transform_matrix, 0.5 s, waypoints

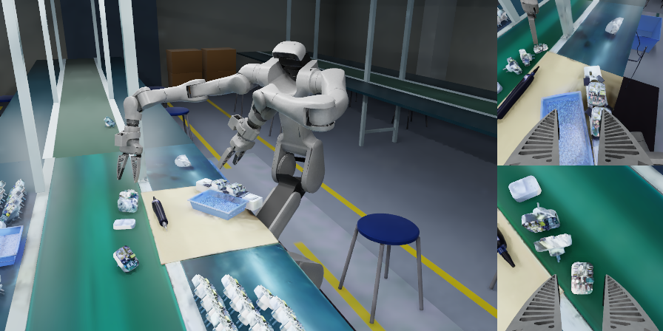R 277 -581 82, 27 8 -96, 30 -95 1, 80. L 71 -150 197, 0 -57 -82, -100 8 -6, 75. Base. Camera 1379 1071 840, -72 -61 -34, -65 76 0
right matrix: 0.914 0.304 0.268 0.277 0.294 -0.953 0.078 -0.581 0.279 0.008 -0.960 0.082; gripper: 0.080
left matrix: -0.095 -0.995 0.003 0.071 -0.815 0.076 -0.574 -0.150 0.571 -0.057 -0.819 0.197; gripper: 0.075
base: 0.000 0.000 0.000

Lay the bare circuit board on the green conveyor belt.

right matrix: 0.914 0.308 0.263 0.253 0.296 -0.951 0.087 -0.564 0.277 -0.002 -0.961 0.102; gripper: 0.081
left matrix: -0.093 -0.996 0.006 0.071 -0.815 0.073 -0.574 -0.150 0.571 -0.058 -0.819 0.197; gripper: 0.076
